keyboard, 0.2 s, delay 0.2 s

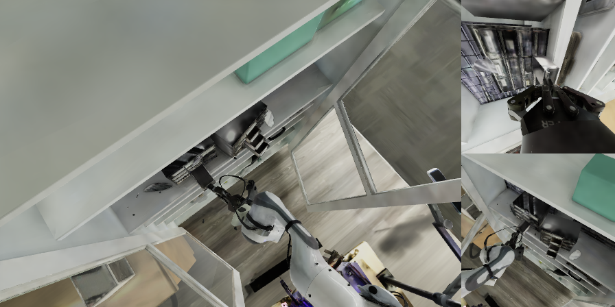R -79 1076 121, -78 33 53, 21 94 -27, 8. Camera 1124, 0 97 24, 100 0 0

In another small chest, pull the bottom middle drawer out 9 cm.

> x8
